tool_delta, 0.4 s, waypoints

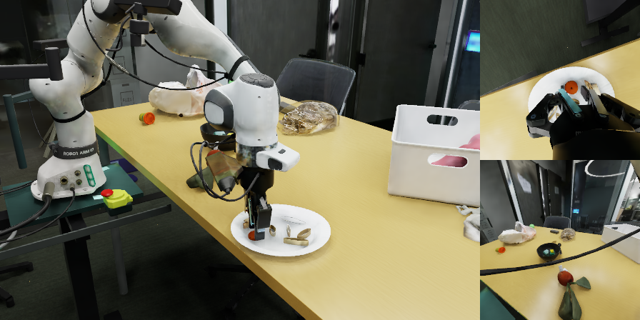R 33 519 822, 1 100 -1, -24 1 97, 42. Camera 540, 0 39 92, 100 1 0

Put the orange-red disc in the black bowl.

R500498503498500500501
